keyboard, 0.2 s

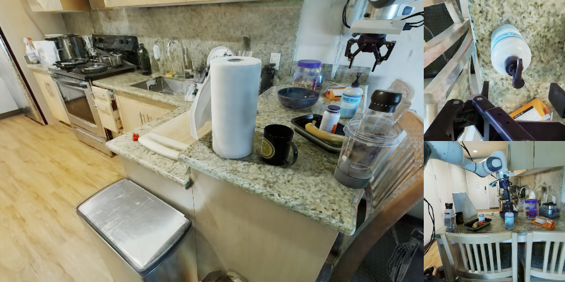R 572 179 816, 10 98 14, -75 -2 66, 71. Camera 381, -1 52 85, 100 2 0

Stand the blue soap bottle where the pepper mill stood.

> d7 r12 s14 x1
